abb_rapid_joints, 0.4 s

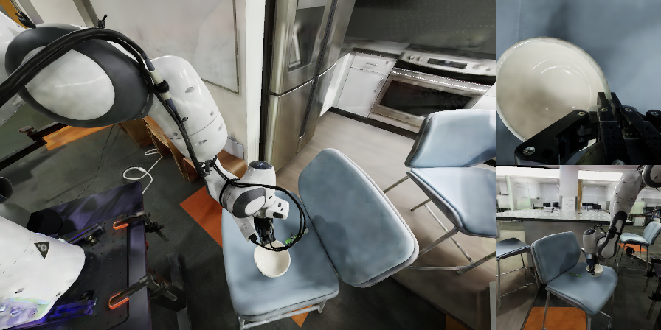R joints 6 61 -12 -105 -17 160 14, 560 -97 72, -8 -27 -96, -3 96 -27, 7. Camera 393 -323 773, 30 64 -71, 90 -44 -1
MoveAbsJ [5.9,60.8,-12.1,-104.5,-17.0,160.0,13.7], vmax, fine, tool0;
g_MoveTo 6.5;

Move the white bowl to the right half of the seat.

MoveAbsJ [4.4,63.1,-11.7,-102.9,-17.5,161.9,12.0], vmax, fine, tool0;
g_MoveTo 0.2;
